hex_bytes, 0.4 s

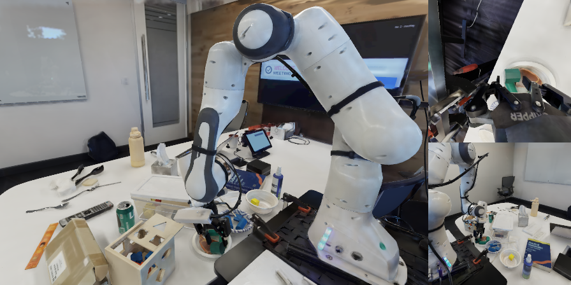R 34 585 583, 32 93 -16, -83 36 43, 64. Camera 633, 1 33 94, 100 -4 0

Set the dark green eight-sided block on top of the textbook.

805804803800800800446
